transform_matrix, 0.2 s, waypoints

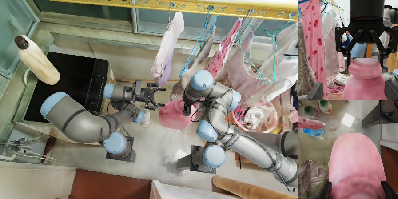R 222 -84 1190, 0 0 -100, -100 6 0, 73. L 251 26 1204, 3 -100 -4, -100 -3 2, 87. Camera -128 62 2103, 37 5 -93, 14 -99 0
right matrix: -0.060 -0.998 0.000 0.222 -0.998 0.060 -0.003 -0.084 0.003 0.000 -1.000 1.190; gripper: 0.073
left matrix: 0.023 -0.999 0.031 0.251 -0.037 -0.032 -0.999 0.026 0.999 0.021 -0.037 1.204; gripper: 0.087

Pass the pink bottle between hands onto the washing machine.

right gripper: 0.033
left matrix: -0.004 -0.999 -0.049 0.226 -0.003 0.049 -0.999 -0.004 1.000 -0.004 -0.003 1.196
